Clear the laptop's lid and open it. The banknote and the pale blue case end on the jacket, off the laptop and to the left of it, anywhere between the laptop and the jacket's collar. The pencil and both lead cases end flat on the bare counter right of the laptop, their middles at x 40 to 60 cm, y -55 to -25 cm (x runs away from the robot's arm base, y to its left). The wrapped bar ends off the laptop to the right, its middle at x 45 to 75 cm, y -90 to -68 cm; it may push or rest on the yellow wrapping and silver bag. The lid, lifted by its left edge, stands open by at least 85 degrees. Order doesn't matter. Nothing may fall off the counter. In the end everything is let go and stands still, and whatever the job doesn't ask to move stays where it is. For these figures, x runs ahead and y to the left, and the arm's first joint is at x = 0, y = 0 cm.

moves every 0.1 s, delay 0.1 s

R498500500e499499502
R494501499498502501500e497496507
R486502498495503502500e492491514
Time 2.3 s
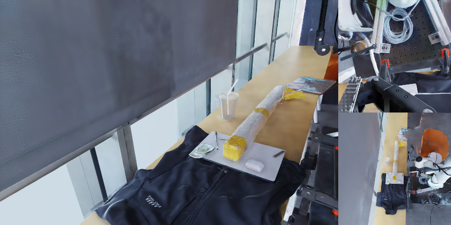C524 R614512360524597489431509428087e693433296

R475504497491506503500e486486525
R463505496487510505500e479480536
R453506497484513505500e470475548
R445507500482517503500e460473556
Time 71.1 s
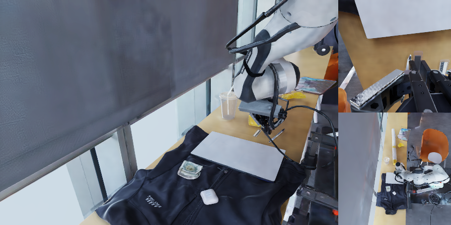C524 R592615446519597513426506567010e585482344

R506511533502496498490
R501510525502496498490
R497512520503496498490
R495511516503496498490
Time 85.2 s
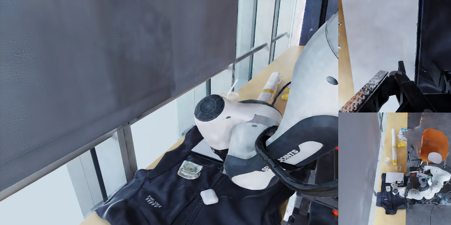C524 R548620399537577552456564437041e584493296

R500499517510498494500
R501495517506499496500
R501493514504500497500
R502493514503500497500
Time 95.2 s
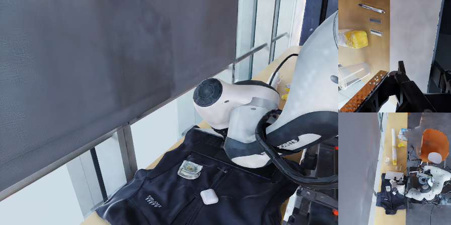C524 R553597417539569560459572444041e585491295

R543448535497499499500
R545454538497499499500
R543465537496499499500
R540474534496499499500
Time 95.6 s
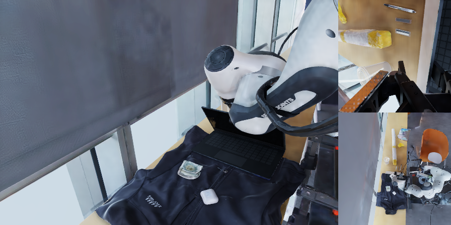C524 R563583431540568561460573445041e585483299

R534482528496499499500
R530489523496499500500
R525493519496498500500
R522496515496498500500
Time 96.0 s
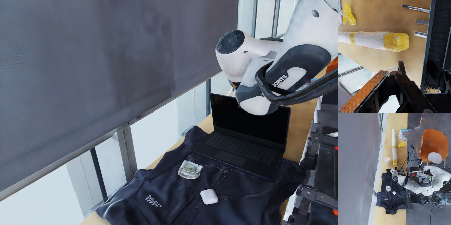C524 R572578442541568561460573445041e584480305

R518497511496498500500
R515498507496498500500
R512499504496498500500
R509500501496498501500
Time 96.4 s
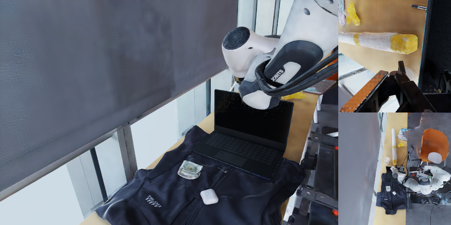C524 R576577448541568561460573445041e583480310

R508501500496498501500
R507501499496498501500
R507502499496498501500
R507502499496498501500
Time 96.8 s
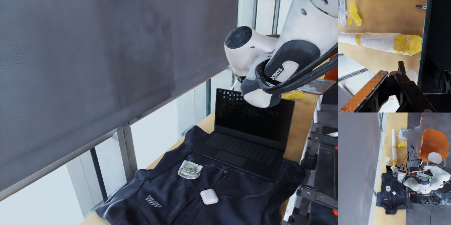C524 R578577450541568561460573445041e583480312

R505502497496498501500
R503502495496498501500
R502502493496498501500
R501502492495498501500
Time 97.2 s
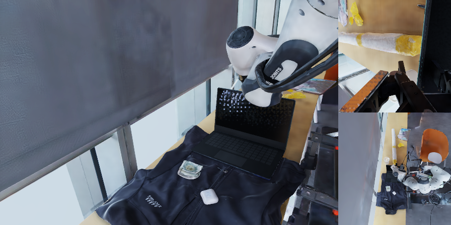C524 R579577452541568561461573445041e583479313

R501502492496499501500
R500501492496500501500
R498501494
R497501496
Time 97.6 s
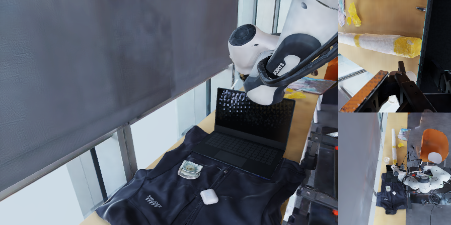C524 R580577450540570559461571442041e584476314

R497501497
hold
hold
hold
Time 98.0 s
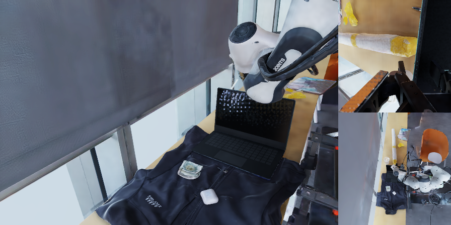C524 R579578449539571558460570441041e584475314

hold
hold
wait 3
R500499502
R500499502
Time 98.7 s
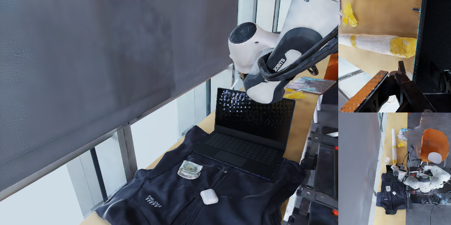C524 R580578449540571558460570441041e584475314

R500499502
R495493497501500500540
R491487491501500500540
R483472479501500500540
R476460469501500500536
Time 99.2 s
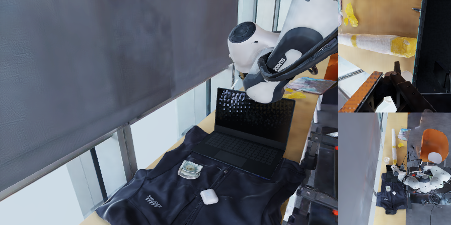C524 R578575448540571558461571441060e585474311

R474448462501500501527
R475441459500500501519
R486457467499501502510
R496476478498501503500
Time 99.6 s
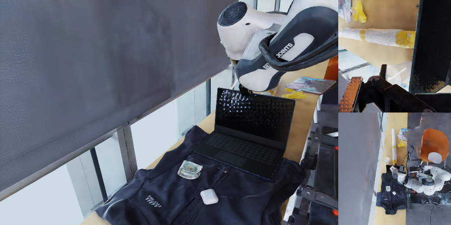C524 R569559439541568561463574443088e588471301

R504494488497502503500
R507502495497502502500
R506503496498502502500
R503502496498501503500
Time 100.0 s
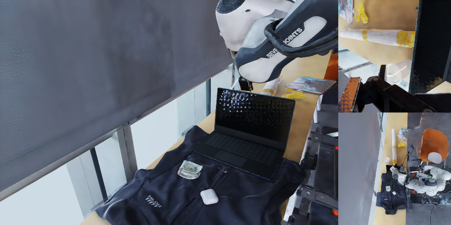C524 R570557437541568560463573443088e591468298

R501502496498501503500
R499502496498500503500
R498501497
R498501498
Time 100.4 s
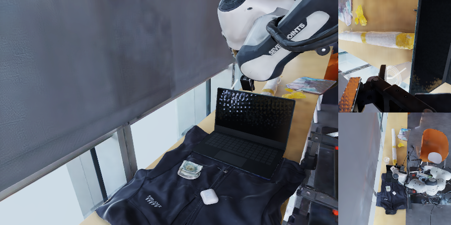C524 R571557436541570559461571442088e591467299

R498502500
R499502501
R499501502
R500501502
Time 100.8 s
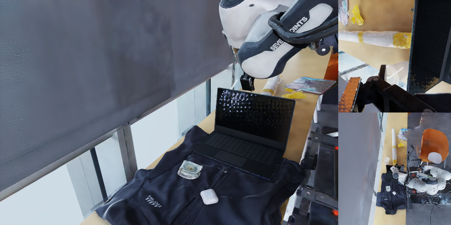C524 R570558435539571558460570441088e592465299

R500500502
R501499503
R501499503
R501499503
R501499502
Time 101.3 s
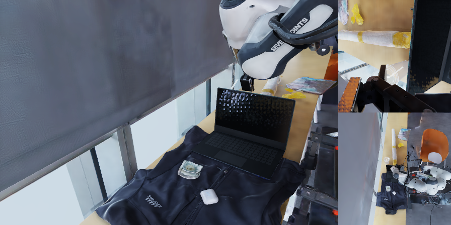C524 R570558435539571558460570441088e592465299

hold
hold
hold
hold
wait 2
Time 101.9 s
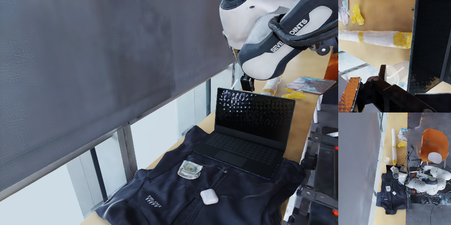C524 R570558436539571559460571442088e592465299

hold
R498499500
R498499500
R498499500
R498499500
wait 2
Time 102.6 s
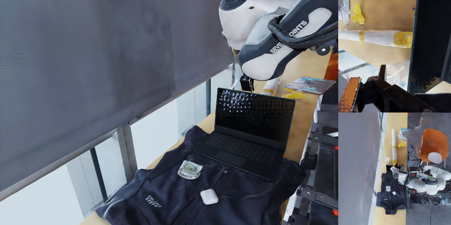C524 R570558436539570559461571442088e592466299

done
